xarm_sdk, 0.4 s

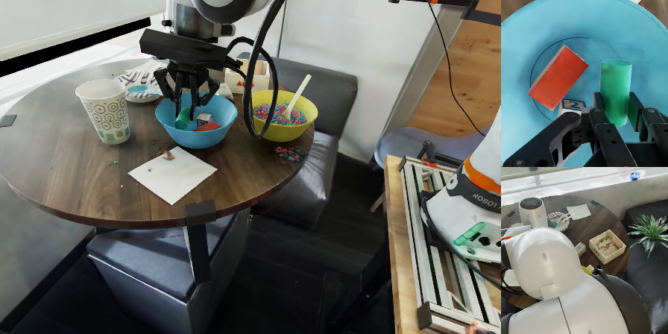R 643 88 54, 10 9 -99, 94 33 12, 28. Camera 342 534 359, 22 -73 -65, -93 -36 9
arm.set_servo_cartesian([642.5, 88.4, 54.2, 173.2, -2.9, 109.6])
arm.set_gripper_position(267)

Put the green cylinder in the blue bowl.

arm.set_servo_cartesian([644.4, 89.7, 41.7, 172.3, -3.1, 109.8])
arm.set_gripper_position(1)
